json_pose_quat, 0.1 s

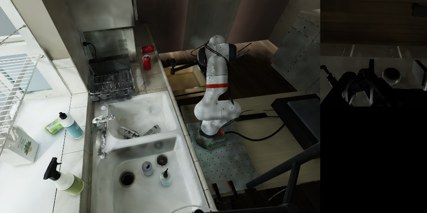R -197 -608 -132, 31 2 -95, -8 100 -1, 62. Camera 398 486 900, -9 -61 -78, -99 15 0
{"arm": {"position": [-0.197, -0.608, -0.132], "rotation": [0.155, -0.041, 0.987, 0.004], "gripper": 0.062}}

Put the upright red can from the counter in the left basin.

{"arm": {"position": [-0.195, -0.606, -0.129], "rotation": [0.157, -0.040, 0.987, 0.004]}}
